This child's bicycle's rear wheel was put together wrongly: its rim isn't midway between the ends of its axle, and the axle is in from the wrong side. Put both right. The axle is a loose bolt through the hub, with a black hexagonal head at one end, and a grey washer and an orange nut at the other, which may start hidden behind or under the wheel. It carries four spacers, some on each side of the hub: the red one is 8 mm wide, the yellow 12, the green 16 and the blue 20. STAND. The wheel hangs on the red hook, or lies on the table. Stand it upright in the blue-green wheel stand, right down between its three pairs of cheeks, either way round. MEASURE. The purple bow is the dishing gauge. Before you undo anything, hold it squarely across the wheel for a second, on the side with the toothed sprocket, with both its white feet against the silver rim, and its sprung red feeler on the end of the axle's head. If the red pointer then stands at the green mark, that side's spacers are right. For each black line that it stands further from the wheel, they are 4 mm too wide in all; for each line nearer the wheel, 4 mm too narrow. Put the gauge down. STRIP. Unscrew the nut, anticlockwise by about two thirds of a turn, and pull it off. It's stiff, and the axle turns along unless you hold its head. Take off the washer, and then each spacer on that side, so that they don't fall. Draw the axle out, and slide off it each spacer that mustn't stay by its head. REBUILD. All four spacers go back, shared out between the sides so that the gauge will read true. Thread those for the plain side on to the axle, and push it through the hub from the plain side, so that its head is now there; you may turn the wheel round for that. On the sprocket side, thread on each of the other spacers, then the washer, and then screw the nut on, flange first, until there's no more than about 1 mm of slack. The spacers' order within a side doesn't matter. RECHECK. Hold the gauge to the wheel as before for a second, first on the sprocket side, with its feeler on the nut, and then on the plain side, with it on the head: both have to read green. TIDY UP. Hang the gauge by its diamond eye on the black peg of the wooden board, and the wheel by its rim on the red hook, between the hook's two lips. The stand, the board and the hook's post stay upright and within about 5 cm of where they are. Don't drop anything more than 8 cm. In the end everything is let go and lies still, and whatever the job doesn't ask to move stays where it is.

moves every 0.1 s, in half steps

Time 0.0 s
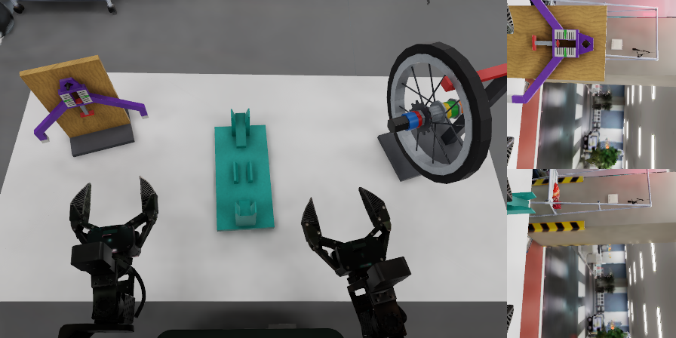C564 R548670328478499598598503522095e567655179 L443674336487500599599496513094e452658187

R536494503506524485494
R573486506512548470494
R588482503514562460487e510506511
R600480504515570454490e510516533
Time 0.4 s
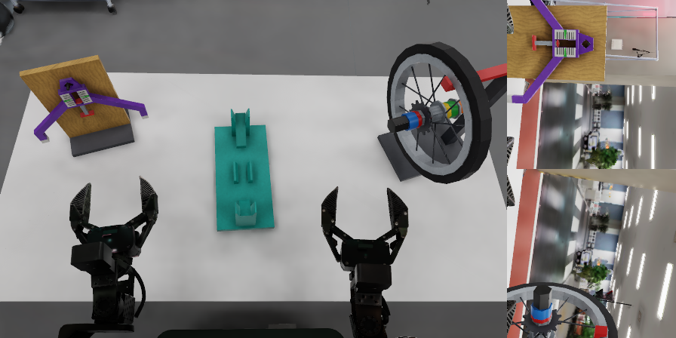C564 R562668329509494599598483490089e567655180 L443674336487500599599496513094e452658187

R601476508516570452485
R602476511516572452489
R604476513518574453486e505534606
R601474515518572453490e512530627
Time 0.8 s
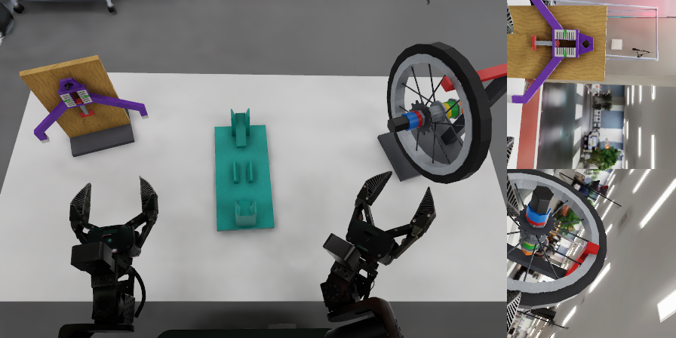C564 R588663328558468575561455434072e567661197 L443674336487500599599496513094e452658187

R596468521515564456489
R591468524514556460493
R562474524507532479495e528502585
R534482523501510494500e541498541
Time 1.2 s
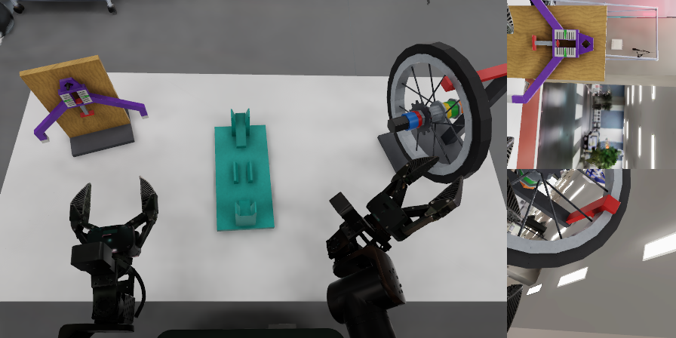C564 R604659331570451552526451417063e569663216 L443674336487500599599496513094e452658187

R505484514
R501492506
hold
hold
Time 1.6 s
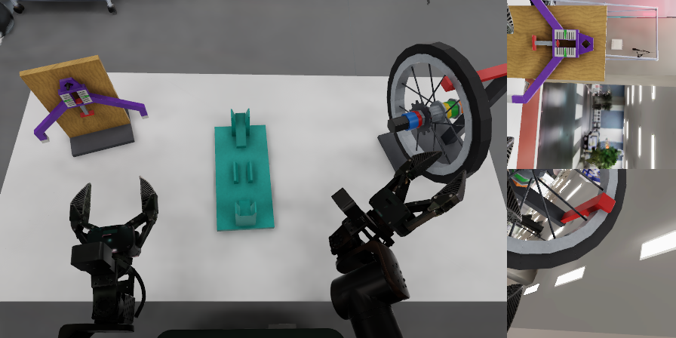C564 R604657333569450551526451417063e572663218 L443674336487500599599496513094e452658187

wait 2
R509494506
R519488513
R531480518e539494518
R535476519e548492522
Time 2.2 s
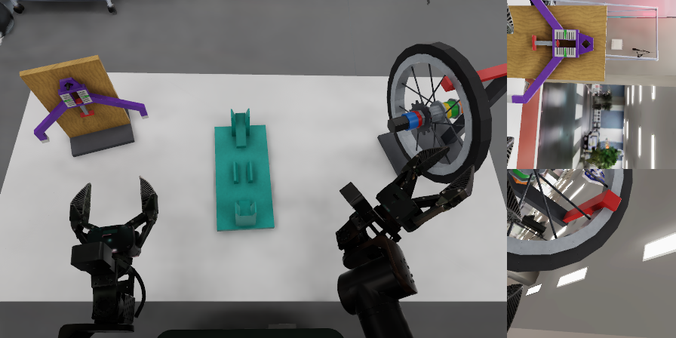C564 R608656335570451552526451417063e575663220 L443674336487500599599496513094e452658187

R529470524
R529472524504500499500
R525480516
R520486511e528494513
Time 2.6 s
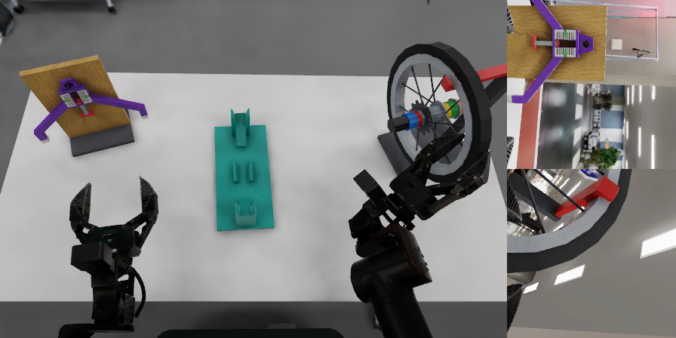C564 R614651339570450551526452416063e581662224 L443674336487500599599496513094e452658187

R511494507500500500460e523494508
R501490504500498498460
R498496501500498500460
R498498500500500500463
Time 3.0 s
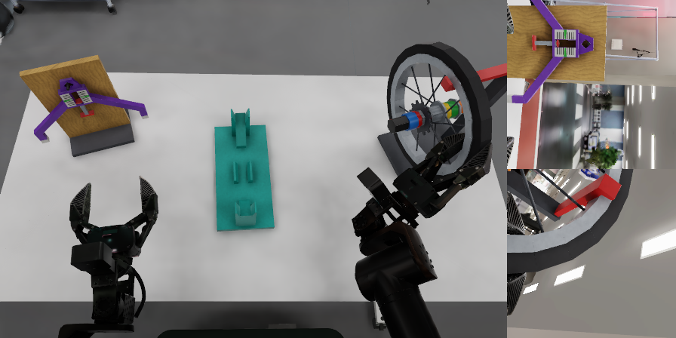C564 R615650340569449551526452416037e583661224 L443674336487500599599496513094e452658187

R498500500500500500464
R498500500500500500464
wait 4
R498488500
R500476500
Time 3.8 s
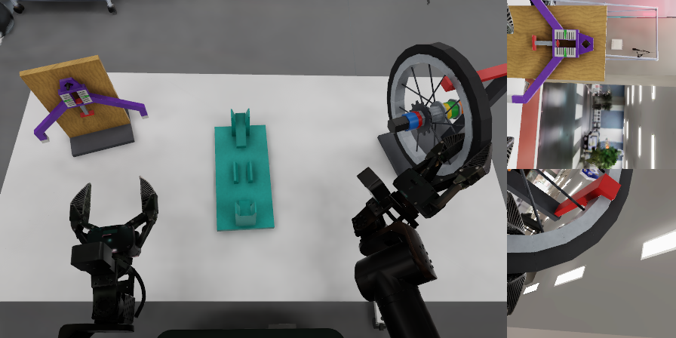C564 R615650340570450551526451417037e583661224 L443674336487500599599496513094e452658187

R500464502
R501456502
R502456500
R502460499e523494506
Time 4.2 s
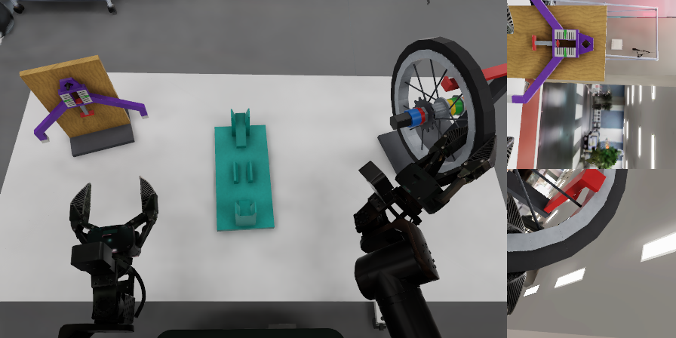C564 R614645340570451552527450417036e584661223 L443674336487500599599496513094e452658187

R504474499e521494505
R502476500
R500480500
R500482498
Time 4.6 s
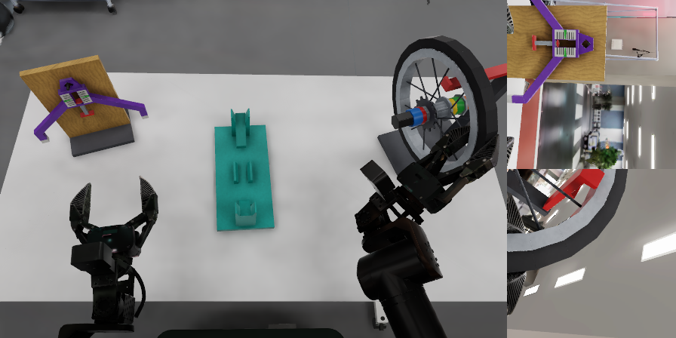C564 R615644340570451552527450417036e586661224 L443674336487500599599496513094e452658187

R500482498
R502488500
R502492500
R502496499
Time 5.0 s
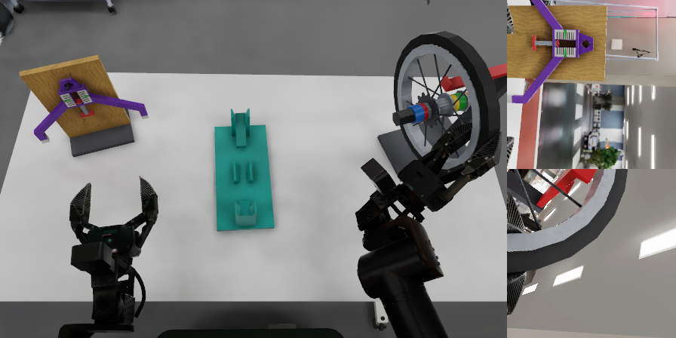C564 R615642340569450551526452417036e586661224 L443674336487500599599496513094e452658187

hold
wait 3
R475500492
R450500484
R423502479 Le456498502
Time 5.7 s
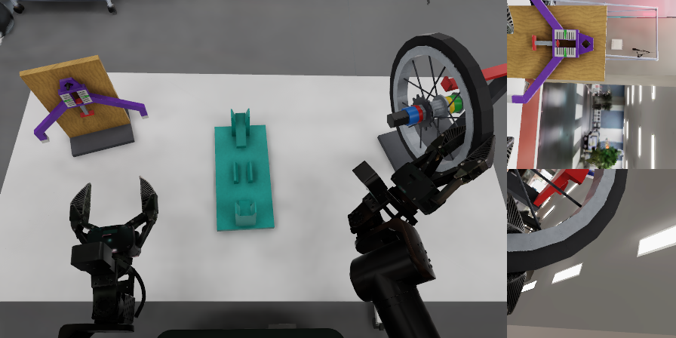C564 R609641338569449550525452416036e584661223 L442674336486500599599496514094e451658187

R414502475 Le444496503
R412500474501490488490 L506502499
R414498473505480472490 L502504499
R431500473506474458490e560488474 Le447494507
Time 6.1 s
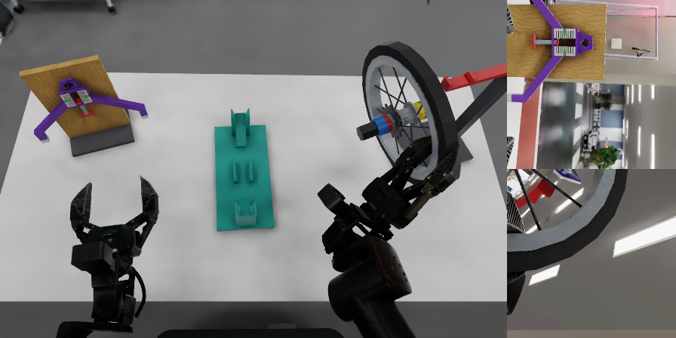C564 R592639332557438554526451417036e584661219 L442674336486500599599496514094e446658187

R440502477506470452490 Le430490509
R446500478505468448490 L504500501
R446500476505468448490
R448502475507470448490e559474486 Le450492512
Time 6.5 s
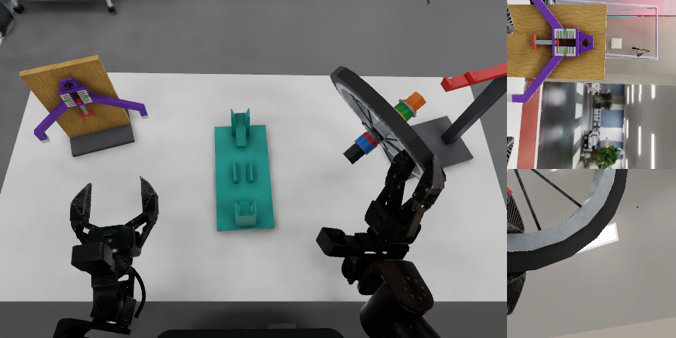C564 R580638327518421558526447420036e599656216 L443674336486500599599496514094e439657188

R450502475507470448490e552474490 Le441490514
R456504479506472450490
R458500479506472450490
R453498480508470450490
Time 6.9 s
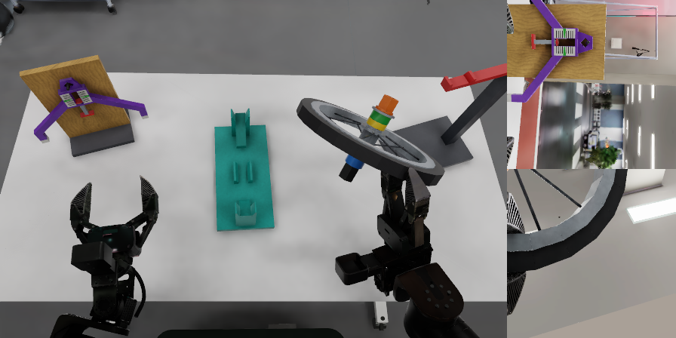C564 R569637322476419553524442422036e611649216 L443674336487500599599496513094e434656189

R453498482508470450490 Le465492510
R453498489509472449490e548458522 Le465492510
R451498490509472449490e543458525
R456496495510474451490
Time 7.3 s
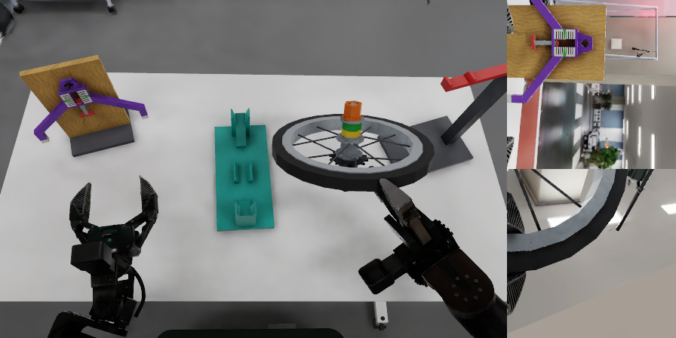C564 R556638317436433538520438424036e621640221 L443674336487500599599497513094e430655190

R455492499512474451490
R450492502512474451490
R449492506512474451490
R447492507512472451490
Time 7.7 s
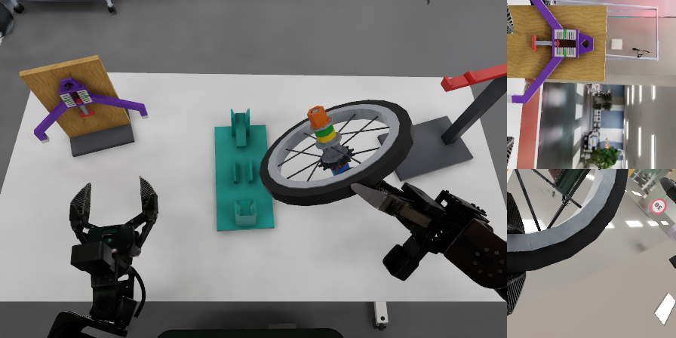C564 R546640316413456520514437423036e627632228 L443674336487500599599496513094e430655191

R446490511512472451490 Le486496505
R444488517514474452490 Le486496505
R443486521515474454490
R441484523515472454490 L465512516501500523488
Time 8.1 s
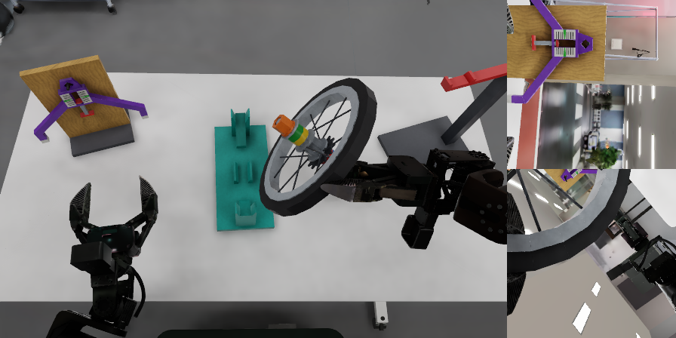C564 R533643316400496495507438422036e627623244 L442674337487499599599499513093e427655192

R437484524513472454490 L430524534503498548488
R436484527513474454490 L393532550502496566474
R432484525515472454490 L381534557502496575479
R424486523515472456490 L372534561504496577470
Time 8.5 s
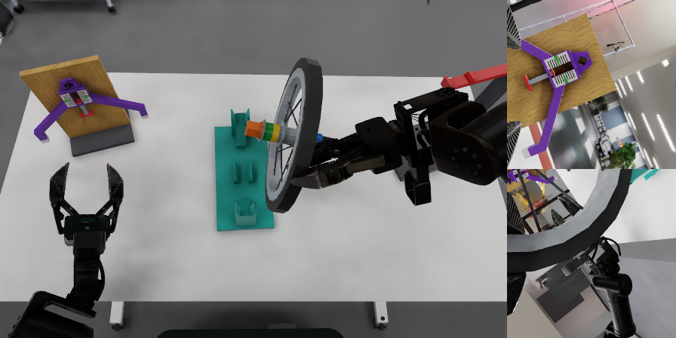C564 R522645319409533476501443418036e618616262 L423681346488491599589544515068e419654204

R415488520512472458490 L374534562504496577479
R411494511508480475490 L386532563502496568477
R410498505504490491490 L398526563502496560486
R435506503 L438508551502498533492
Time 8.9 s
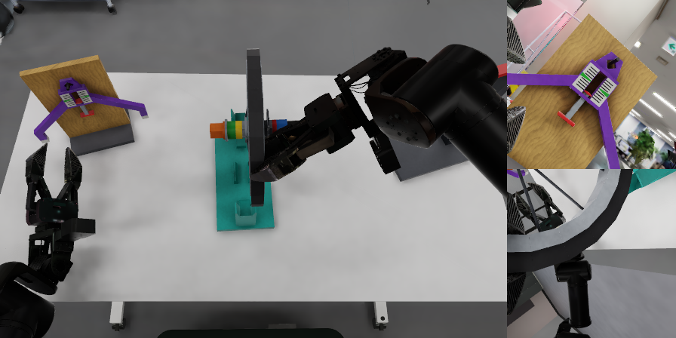C564 R506646320419549468501446416036e604610276 L403687357492485599560578517044e414652221

R452504503 L472496536501498511500
R474496504 L498492518
R487494503 L501496506
R495494505
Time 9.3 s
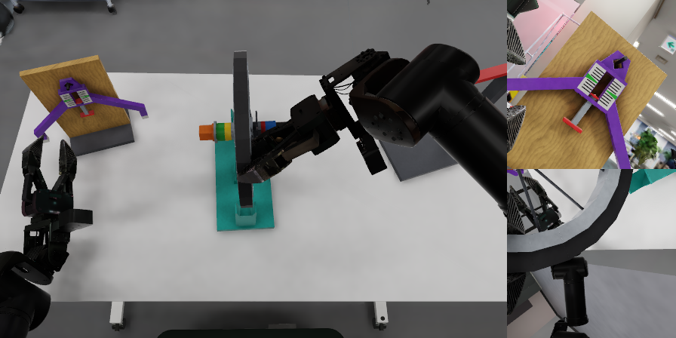C564 R503646320419549467501446416036e601610277 L401687361491485598558579517043e414651226

R495494505
R493494502 L498496500
R493494502 L498496500
R495494503 L498496500
R498496501
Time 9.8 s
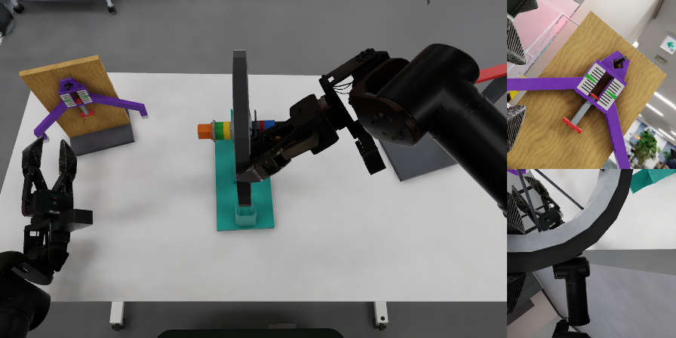C564 R502646321419548468501446416036e601611278 L401687361492484598558579518043e414651226

hold
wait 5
R503510503500498502490
R509520504499496504490
R512536503
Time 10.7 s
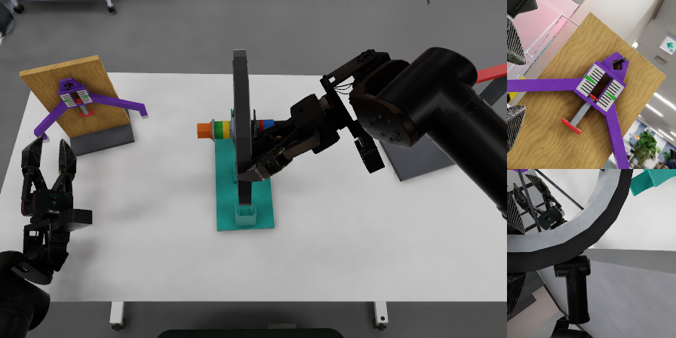C564 R503648321418546466504446416036e601612277 L401686361492484598558579518043e414651226

R508542500498498501490
R504542499
R502542499
R500540498
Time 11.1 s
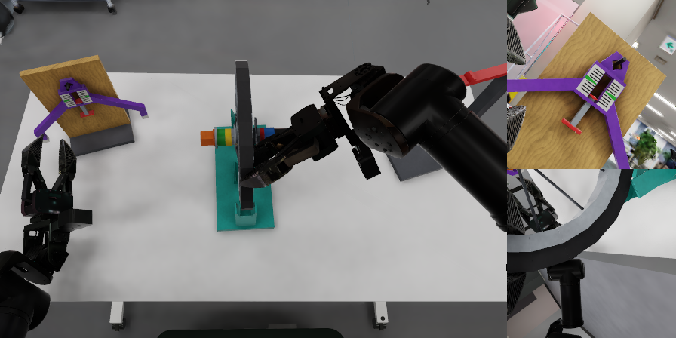C564 R503655321418546466505446416036e601614276 L401686361492484598558579518043e414651226

R500540498
R500532498
R501526496
R500514498
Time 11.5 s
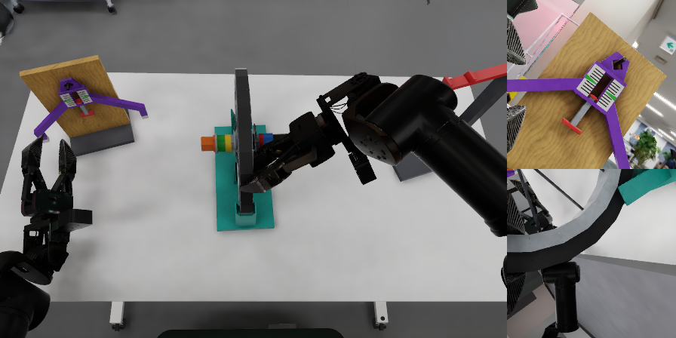C564 R503660321418545466505446416036e600616276 L401686361492484598558579518043e414651226

R500508498
R500504500
R500504500
R500504500
hold
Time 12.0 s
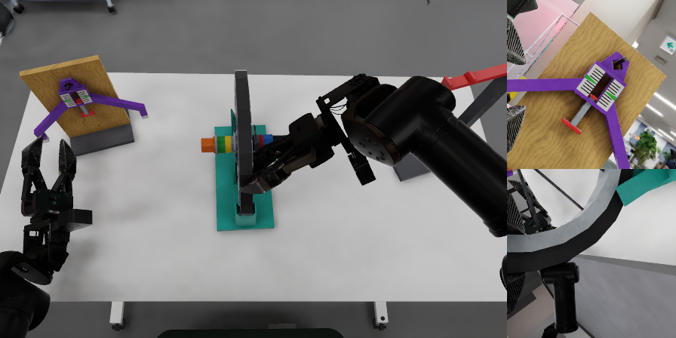C564 R503661321418546465505446416036e600617276 L401686361492484598558579518043e414651227

hold
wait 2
R502500500500500500525 L497498512
R502500500500500500525 L496496524
R502500500500500500523 L497492536499500498500
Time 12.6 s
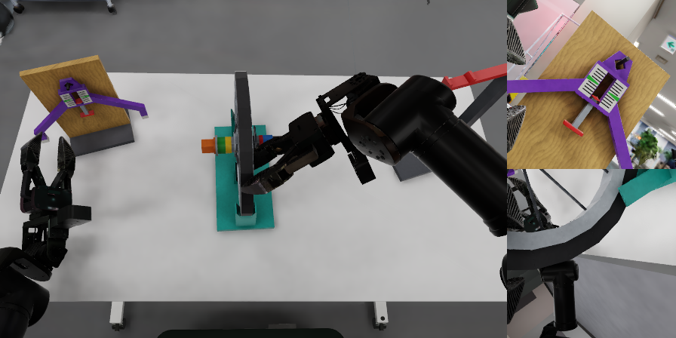C564 R503660322418545465506446416053e600616276 L400686363491485598558580517043e414651229

R502504499500500498510 L500492541
R525494508 L500490541
R545480517 L500492541499500498500
R563466538496510501500 L502494533
